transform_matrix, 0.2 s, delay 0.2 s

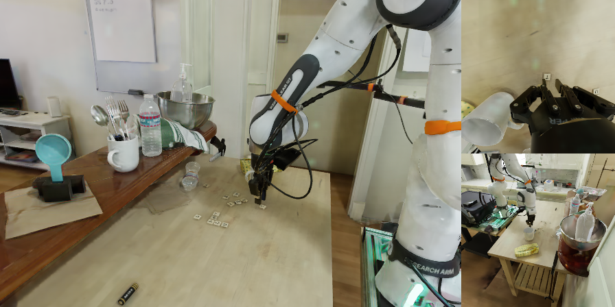R 422 -155 36, -3 1 -100, 17 99 0, 31. Camera 209 639 517, 36 -86 -37, -92 -40 4
matrix: -0.986 0.166 -0.032 0.422 0.165 0.986 0.010 -0.155 0.033 0.005 -0.999 0.036; gripper: 0.031

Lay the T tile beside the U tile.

matrix: -0.977 0.213 -0.007 0.413 0.213 0.977 0.007 -0.159 0.008 0.005 -1.000 0.022
